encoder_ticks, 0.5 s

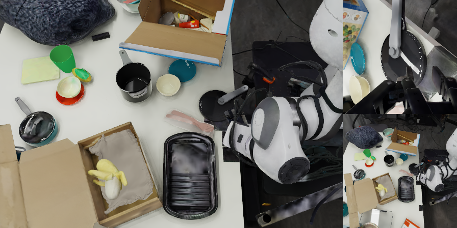R joints 28 9 13 -156 -60 125 61, 306 91 36, 25 -67 -70, -44 56 -70, 32. Camera 438 498 854, 6 -46 -89, -100 -7 -3
2363,2146,2200,276,1368,3474,2748,32

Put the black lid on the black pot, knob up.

2289,2153,2177,368,1574,3412,2312,39
